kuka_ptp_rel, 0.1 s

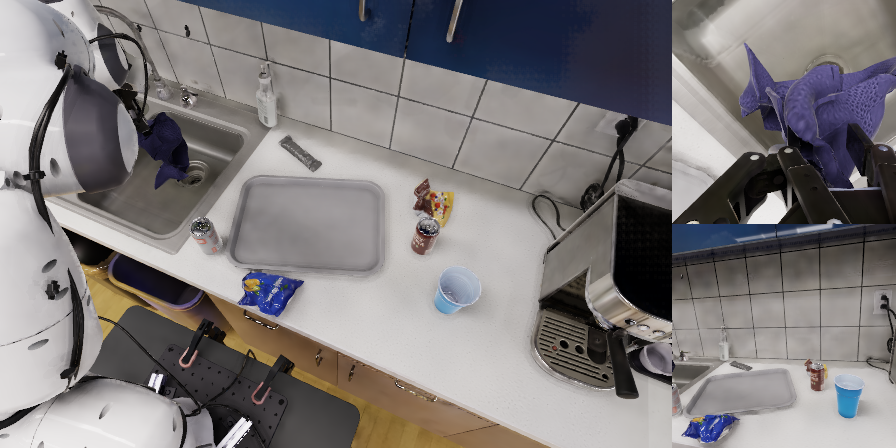R joints 10 27 30 -103 -18 134 82, 550 415 348, 12 10 -99, 59 79 15, 39. Camera 86 -300 1003, 49 21 -84, 39 -92 0

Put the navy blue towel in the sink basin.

PTP_REL {A1 0.51, A2 1.27, A3 -0.44, A4 0.79, A5 -0.46, A6 0.48, A7 -0.06}
GRIP(0.0)
